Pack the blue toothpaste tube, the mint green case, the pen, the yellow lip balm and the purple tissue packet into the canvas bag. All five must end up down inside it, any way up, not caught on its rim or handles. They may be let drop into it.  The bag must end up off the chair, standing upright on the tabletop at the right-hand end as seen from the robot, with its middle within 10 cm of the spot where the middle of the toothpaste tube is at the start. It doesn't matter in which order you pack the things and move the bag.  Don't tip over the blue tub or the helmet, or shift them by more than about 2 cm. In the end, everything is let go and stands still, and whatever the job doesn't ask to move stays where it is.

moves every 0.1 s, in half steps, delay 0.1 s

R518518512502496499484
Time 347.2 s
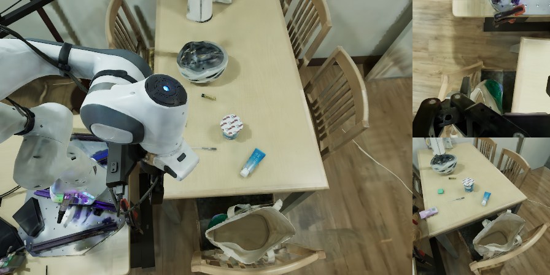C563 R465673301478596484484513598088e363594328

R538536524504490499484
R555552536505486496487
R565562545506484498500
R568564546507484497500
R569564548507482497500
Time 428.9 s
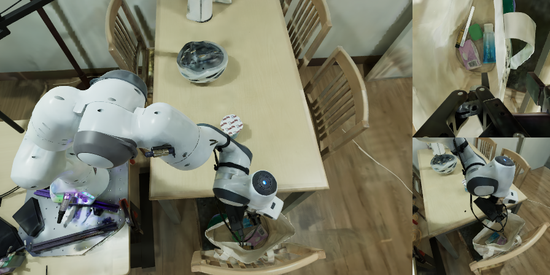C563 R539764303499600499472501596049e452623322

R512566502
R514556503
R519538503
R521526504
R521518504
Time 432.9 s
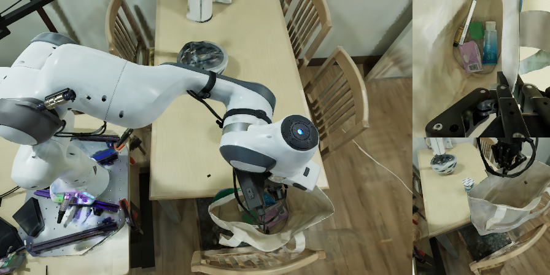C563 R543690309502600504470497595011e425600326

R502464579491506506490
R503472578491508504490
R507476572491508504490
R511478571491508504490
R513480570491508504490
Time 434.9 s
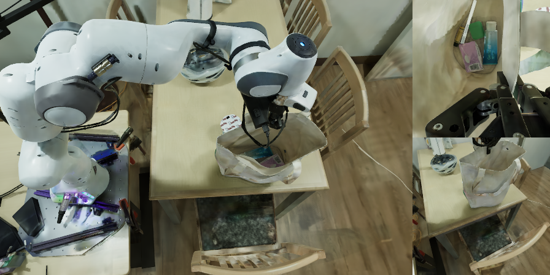C563 R549693359499600504470495595011e433605337

R509514484490506497490
R509512484490506497490
R506512483490506497490
R505512481491506499490
R505512481491506499490
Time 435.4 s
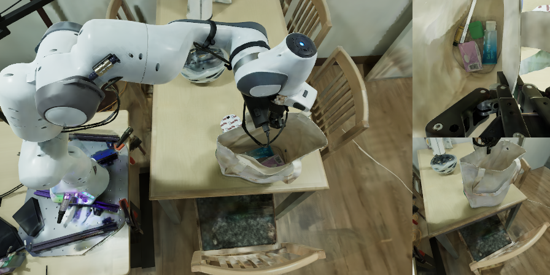C563 R550693360499600504470496595011e433605337

R505512481491506499490
R505512481491506499490
R503510481491506499490
R500508485492504501490
R497506486494504500490
R497506486494502502490
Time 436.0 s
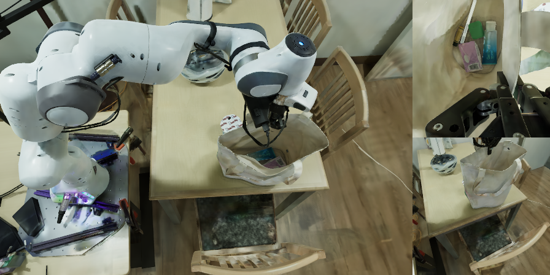C563 R550694359500600502472498596011e433605338

R497504488
R496502491
R497502493
R495500493
R496500495
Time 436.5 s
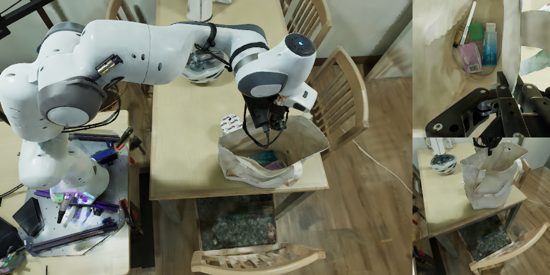C563 R551694358500600500472500596011e434605338

R495500498
R496500500
R496500500
R496500500
R496500501
R496500501
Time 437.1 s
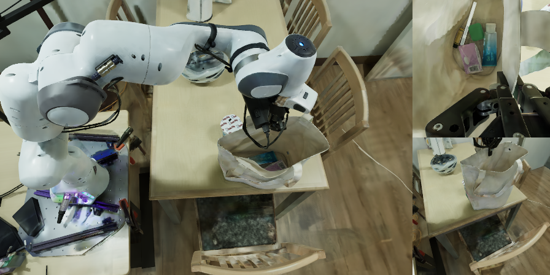C563 R551694357500600500473500596011e434605338

R497500503
hold
hold
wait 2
R499500503500500500529
R499500503500500500529
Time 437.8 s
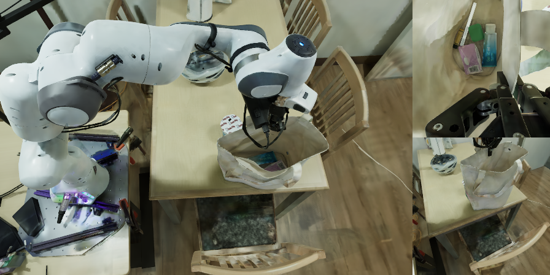C563 R550694357499600500473500596011e434605338

R499500503500500500528
R508492503500500496518
R510486503502500495509
R509484501501500493500
R509486501
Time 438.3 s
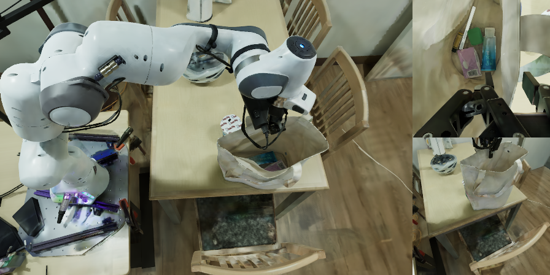C563 R549696357497600500472500596040e434606338

R504488500
R500492500
R497496499
hold
R496504500
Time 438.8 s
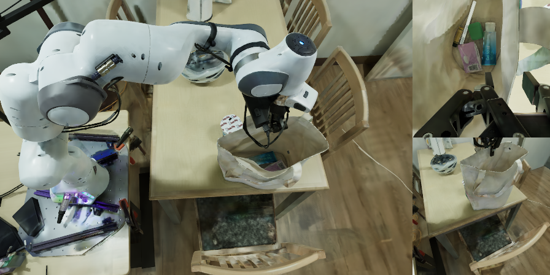C563 R551694358500600500472500596040e433605338

R496468500
R496430500
R496384500501500502510
R493350499499500503510
R496382500500500504507
R500428500
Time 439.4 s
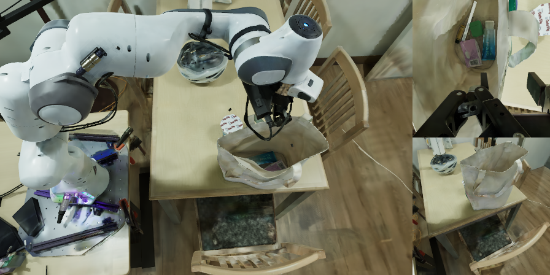C563 R550679357502600500473500596051e431603337

R503476501
R505502502
R505508502
R505508502
R508504503
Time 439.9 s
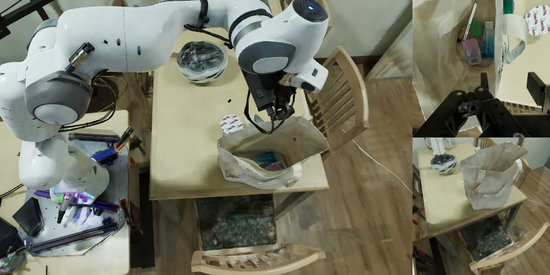C563 R549672357501600500473500596050e430603337

R508500503
R507498501
R503498501
hold
hold
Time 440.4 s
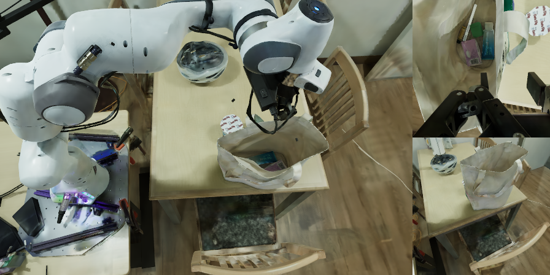C563 R550673357499600500473500596050e432604338

hold
hold
hold
hold
hold
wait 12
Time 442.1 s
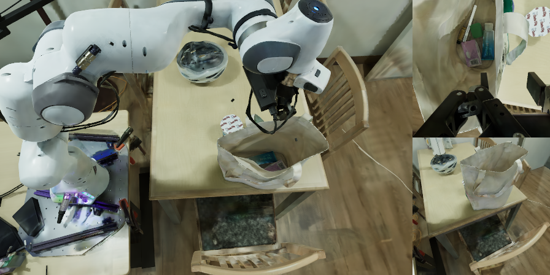C563 R550673357499600500473500596050e432604338

done
